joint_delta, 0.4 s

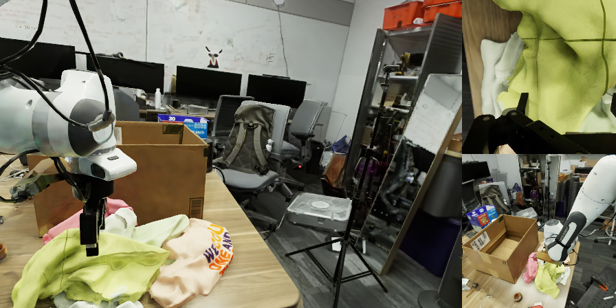R joints 0 16 5 -146 -8 162 76, 452 56 107, 1 1 -100, 90 44 1, 84. Camera 15 -262 465, 95 11 -28, 14 -99 10

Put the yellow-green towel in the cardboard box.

R519577474528480545514461
